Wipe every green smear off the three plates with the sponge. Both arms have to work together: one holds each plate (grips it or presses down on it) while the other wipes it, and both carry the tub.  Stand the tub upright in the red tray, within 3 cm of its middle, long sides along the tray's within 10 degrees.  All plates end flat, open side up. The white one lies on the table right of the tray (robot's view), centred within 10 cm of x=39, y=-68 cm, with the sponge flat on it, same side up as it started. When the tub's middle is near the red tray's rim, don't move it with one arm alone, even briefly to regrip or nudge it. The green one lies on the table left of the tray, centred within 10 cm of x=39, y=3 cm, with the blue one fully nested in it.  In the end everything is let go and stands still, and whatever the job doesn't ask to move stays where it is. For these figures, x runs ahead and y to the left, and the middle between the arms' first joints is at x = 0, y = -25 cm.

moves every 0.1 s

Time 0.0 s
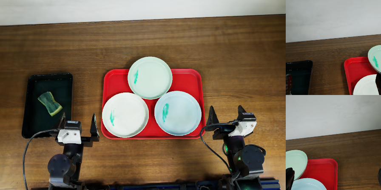C568 R564680309496509600599514503093 L447681305503510599600505497093

R492500510494497501491 L493503503495496498500
R484500519488494503491 L487505507489493496500
R476499527482492504484 L480505510485489494495
R473489530483491505488 L475494512486486492495
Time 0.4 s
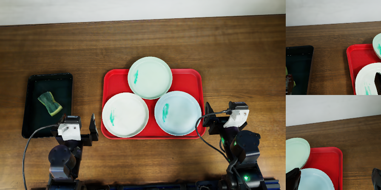C568 R560685315490528595599515505076 L445688306498527596600502501090

R472488532485492506485 L473490513488484492495
R472491533487492507490 L471492513487483492500
R472497532488493507487 L470496513486482492500
R472500531489493507492 L469497514486482492500
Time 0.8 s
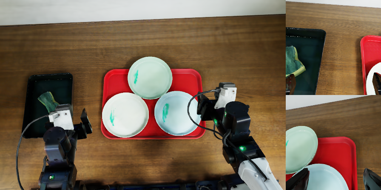C568 R552689325483549586597521508058 L437691310487548587598496517086

R472505530490494507489 L468500515487482493495
R472505531492494507493 L468502515487481493495
R473509530492495506490 L467505516487481494495
R474511529492495506493 L466507517488481494500
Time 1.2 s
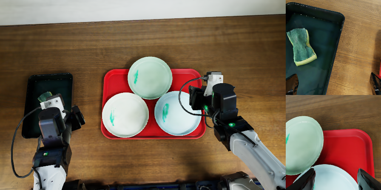C568 R545697334477560576596526509045 L429697313478567571594494534080

R475512529492495506491 L464509517488480495500
R476511529493495506494 L465512516488481495500
R481503522497496505500 L473502514494485498500
R482501520498497505494 L475501512495487498495
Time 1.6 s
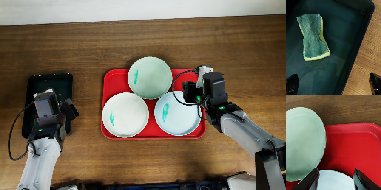C568 R540704340472568568595530508037 L422705316473579555587495549078

R482500520498497504494 L476501511495488499495
R482502520497497504500 L475503513495488499500
R484501517498497504500 L479501511496489500500
R487500514498497503495 L481499510497490500500
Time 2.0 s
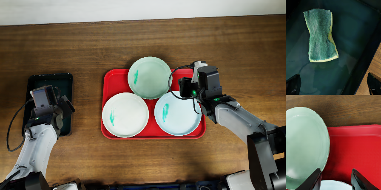C568 R537708345470570564594533508032 L417709318472584546582497557074

R488499512498497503495 L482497509498491500500
R489498511499498503500 L482497509498492501500
R489498510500498503500 L483497509499493501500
R489499510499498502500 L483497509499493501500
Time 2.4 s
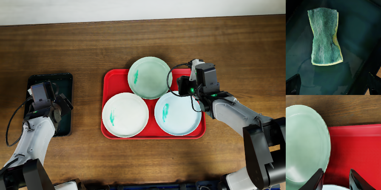C568 R535710346469572562594534508029 L415710319471587540579498561074

R489498511499498502500 L484497508498493501500
R490496511500498502500 L485496508499494501500
R492495508501498502500 L487495507500495502500
R493494506501498502500 L488493506501496502500
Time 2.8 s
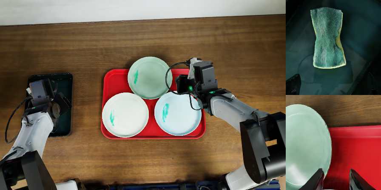C568 R534711348468573560594534508029 L414712320471588537578499563074

R493494505501498502500 L489493506501497503500
R493494506 L489492506502497503500
R494494506 L489493506502497503500
R495495504 L489493506502497502500
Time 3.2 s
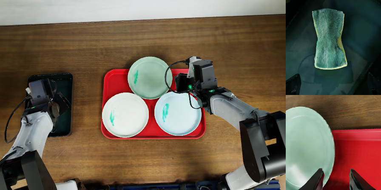C568 R533710349467573560593535509029 L413711320470588537577499564074

R497497502 L491494505501497502500
R498499501 L495496504
L498498501
hold
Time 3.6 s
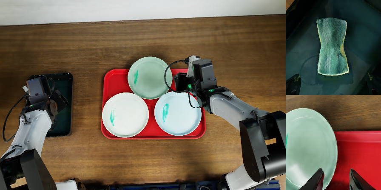C568 R532710349466572560593536510029 L411710322468587537575500566074

hold
hold
R497507505 L497507504
R493515511 L493514507
R490523515501500501500 L489521511
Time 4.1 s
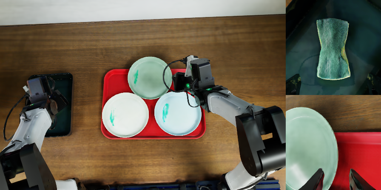C568 R531713351465572560593536510029 L409713323467587536575500567074

R490523516 L488522512
R494516512 L492516509
R495511511 L494513509
R496507511 L495511510502502500500
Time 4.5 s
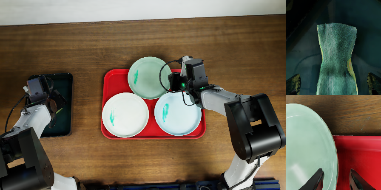C568 R528719355464572559592537511029 L406719325466587535573501568074

R497507510 L495512510
R498507508 L497512507
R500504506 L499507505500503499500
R501501504 L499505506501503499500
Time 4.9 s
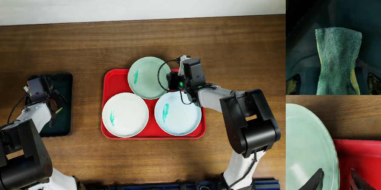C568 R527722357464572559592537511029 L404722327466587535573501568074

R502499503 L499505507501503499500
R502499503 L499507507501503499500
R502499503 L499508507501503499500
R502499503 L499507507501503499500
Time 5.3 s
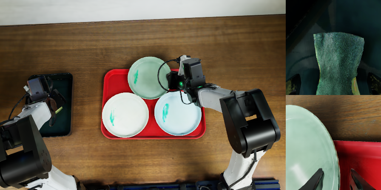C568 R526722357464572560592537511029 L403724328466587535573501568074

R502500502 L500505506501503499500
L501503505501503499500
L502501504502503499500
L502500504502503499500
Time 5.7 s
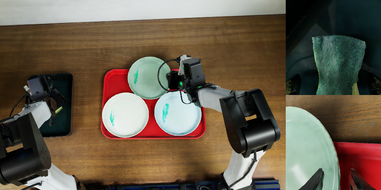C568 R526721357464571560592537511029 L402725329465587535573501568074

L502501503501503499500
L503501502501503499500
L503501502501503499500
L502502500
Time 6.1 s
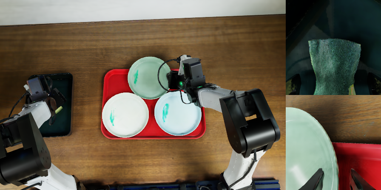C568 R527722357465571560592537511029 L403725330467586537574500567074

L502502499
L501502498
L501502498
L501502498
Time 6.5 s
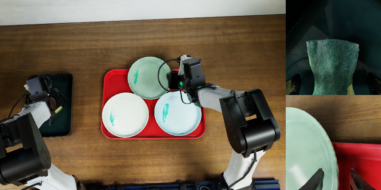C568 R527722357465571560592537511029 L403725330467587538575499566074

L501502497
L501502497
L501502497499500500460
L501502497499500499460
L501502497499500499460
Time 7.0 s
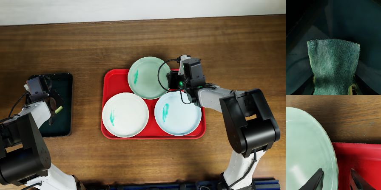C568 R527722357465571560592537511029 L403725330467587538575499566037

L501502498499500500463
L501502498499500500464
L501502498499500500464
L500501498
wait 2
L497491506502499501490
L495481513504500502490
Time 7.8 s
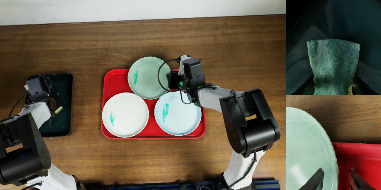C568 R527722357465571560592537511029 L403725330468587538575499566037

L494468515505500502490
L493456518506499502490
L494448516507499503490
L494443515508499503490
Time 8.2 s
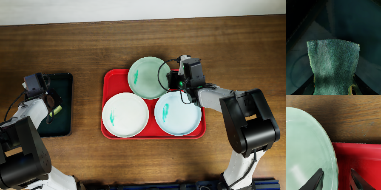C568 R527722357465571560592537511029 L403720329469589534575501566037

L498443511507500503490
L500444510507501503490
L513453513507506502490
L525461517507511502490
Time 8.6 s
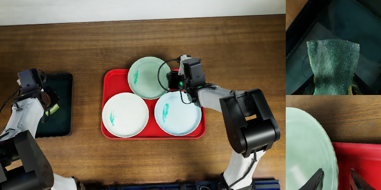C568 R527722357465571560592537511029 L405711327470590533576502564037

L535470521506516502490
L540475525507518502490
L542477525507519501490
L543479523506519501490
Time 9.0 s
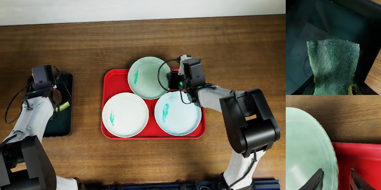C568 R527722357465571560592537511029 L418709331476590538587502550037

L544480522506519501490
L544480522507519500490
L544480522507519500490
L545480522507519500490
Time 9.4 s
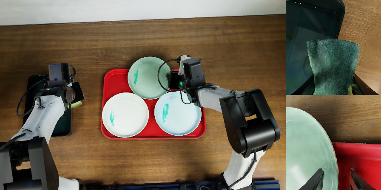C568 R527722357465571560592537511029 L431709333484590541595502532037

L546480523507520500490
L546479525507520499490
L546479527507520499490
L547481528507519499490
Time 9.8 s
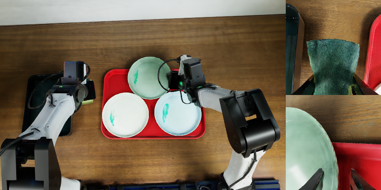C568 R527722357465571560592537511029 L444708337493589544599502513037

L548484525506520499490
L548485524506520498490
L548483525506520498490
L549483526506520498490
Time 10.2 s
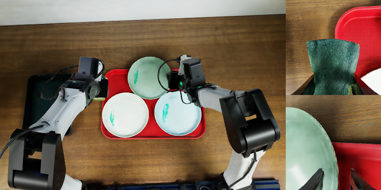C568 R527722357465571560592537511029 L458708341502589545600501493037

L550483525506520498490
L551484523505520498490
L551484522505520498490
L550485520505520498490
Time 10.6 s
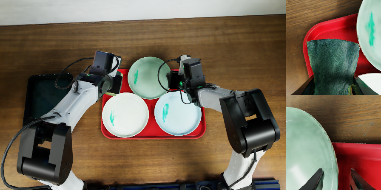C568 R527722357465571560592537511029 L471708345511589545597501474037

L538485516504515498490
L534486514504513498490
L532485515504512497490
L533485514504512497490
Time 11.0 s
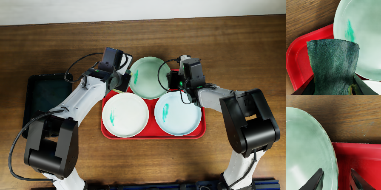C568 R527722357465571560592537511029 L479708348516589543593501463037

L531485513504511497490
L527485511504510497490
L525485511504508498490
L523486510503508498490
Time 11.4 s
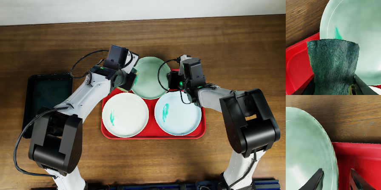C568 R527722357465571560592537510029 L484707349520589542590501456037

L523486510503507497490
L521486510504507497490
L522485510504507497490
L521485510504506497490
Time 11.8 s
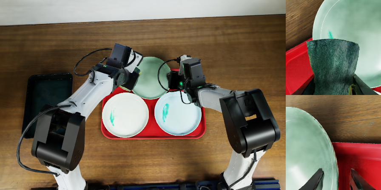C568 R527722357465571560592537510029 L487708350522589541588501452037

L518485509504505497490
L515486508503504497490
L513486508503503497490
L513486508503503497490
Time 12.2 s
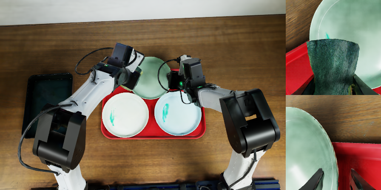C568 R527722357465571560592537510029 L488707350523589540587500451037

L513486508504503497490
L511488506503502498490
L507493503
L503496502
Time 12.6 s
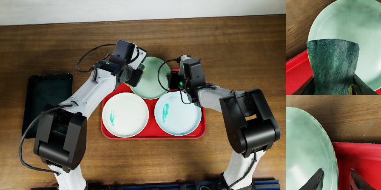C568 R527722357465571560592537510029 L491704352525587542586500449037

hold
hold
hold
R500500500500500500471 L508507499503500500490
R499500500500500500472 L516513498506500500490
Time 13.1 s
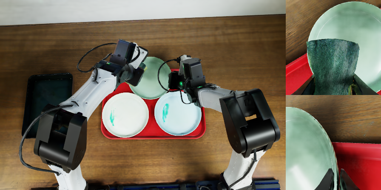C568 R527722357465571561592537510006 L493703353527585546585501448037

R500500500500500500492 L521522494507499501490
L518534487504498503490
L512539489504496504490
L507542491503495504490
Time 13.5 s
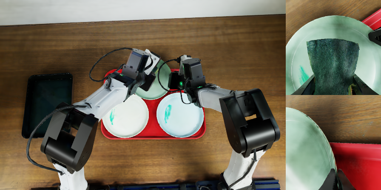C568 R527722357465571561592537510004 L504709353531579553583505445037

L497543493500495504490
L490542494498495504490
L487536495498495504490
L487530495498495504490
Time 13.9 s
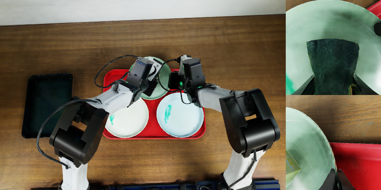C568 R527722357465571561593537510004 L505719352529579554584506446037

L488521495498496503490
L488515495498496503490
L486511501499501503490
L483509506499505504490
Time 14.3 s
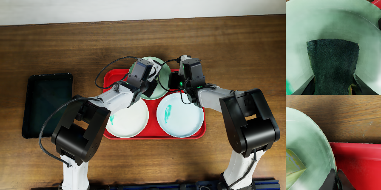C568 R527722357465572561593536510004 L505721352529579554583507445037

L484508508499513505490
L484506512500518506490
R498498500 L487504513501523506490
R498498500 L490504512501525507490
